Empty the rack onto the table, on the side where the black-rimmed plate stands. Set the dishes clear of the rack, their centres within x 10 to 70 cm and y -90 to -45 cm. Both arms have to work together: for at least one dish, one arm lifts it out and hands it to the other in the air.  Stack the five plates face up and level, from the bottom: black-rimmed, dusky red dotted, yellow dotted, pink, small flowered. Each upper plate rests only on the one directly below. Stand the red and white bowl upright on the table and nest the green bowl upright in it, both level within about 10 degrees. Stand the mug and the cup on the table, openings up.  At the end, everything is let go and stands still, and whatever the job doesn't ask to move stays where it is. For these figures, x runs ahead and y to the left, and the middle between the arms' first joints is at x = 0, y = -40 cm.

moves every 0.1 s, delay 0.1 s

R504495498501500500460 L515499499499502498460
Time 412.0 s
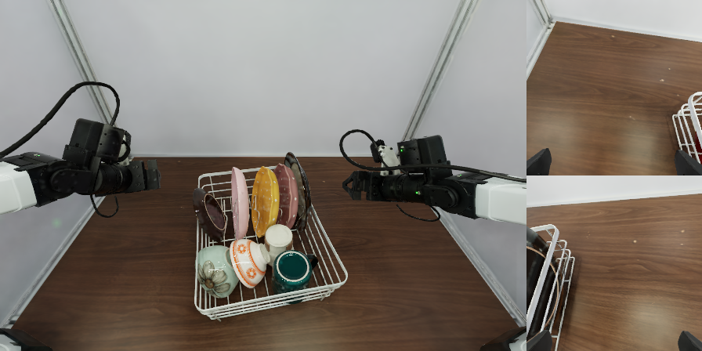C539 R560606373469562572595524520093 L419597371495564576599493513094

R508491496502501500460 L530498498498504497460
R508490495502501500460 L530498498498504497460
R510486493503501500474 L536491499499504495471
R513484493503501500480 L537484500501502494477
R514485493503501500492 L540481501502502493490
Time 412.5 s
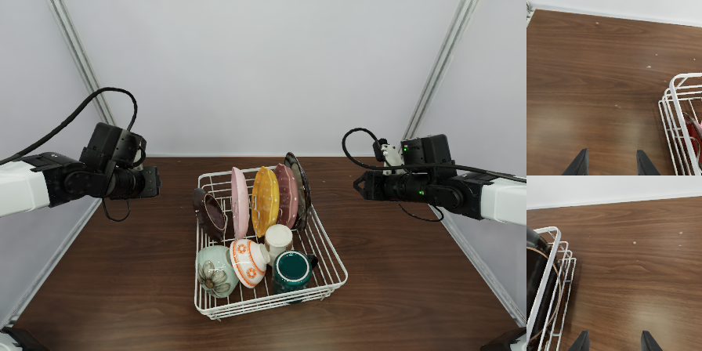C539 R561604372469561573595524520034 L428600369500568573599492507031

R515485492503500500500 L545481499501502493500
R514486491503500500500 L542481498500501493500
R513486490503499500500 L541479498500500493500
R512485489504499499500 L542477497501499492500
R513484488504499499500 L542477497501498492500
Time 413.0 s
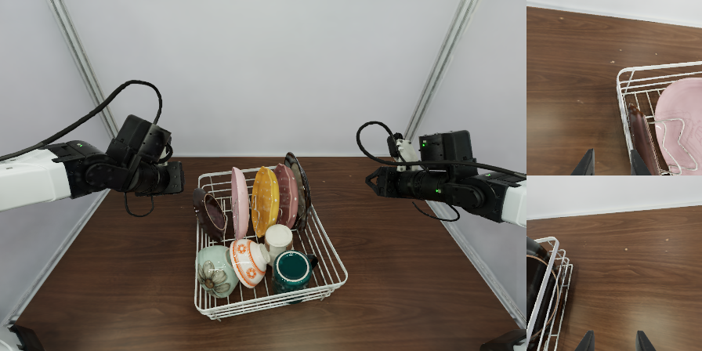C539 R567598371471557577595524518030 L446596367511569571599485500026

R513484488504499499500 L541477497500498493500
R514483488503499500500 L541476498500498493500
R514484488503498500500 L540476498500497493500
R513485488503498500500 L539476498500497493500
R512484488504498499500 L540476497500497493500
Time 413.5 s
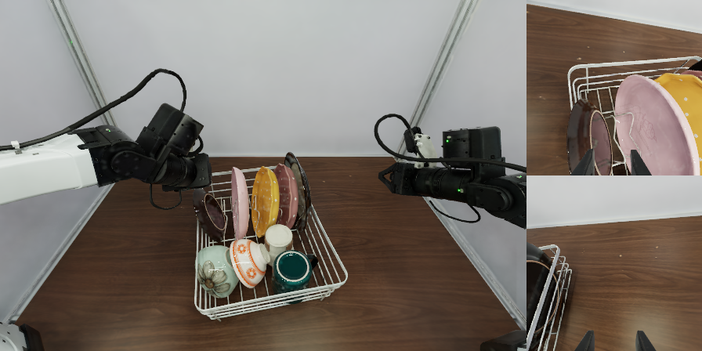C539 R572592367472554580596523518030 L464591365519570569597477497026

R511484487504498499500 L540477496500497494500
R511485487503498499500 L539478496500497494500
R512485487503498499500 L540479495500498494500
R512485488503498499500 L540480494499498494500
R511483488504498500500 L539481494499498495500
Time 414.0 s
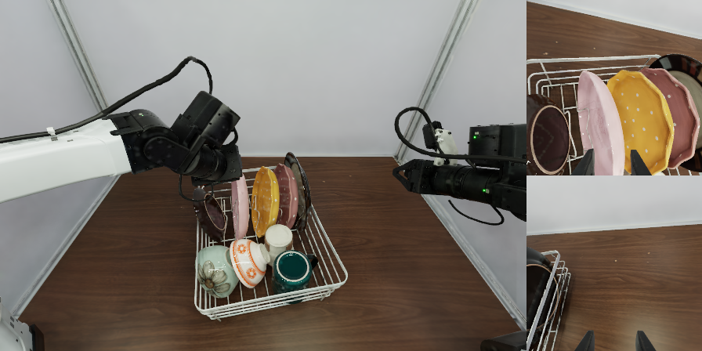C539 R577587364473550582596523517030 L481585363525569568595470496026

R511481488504498500500 L540483493499499495500
R511479487505498500500 L540486491499499496500
R510479488505498499500 L539489491498499496500
R510477488506498499500 L540491488498500497500
R509476489506498499500 L537494487498501498500
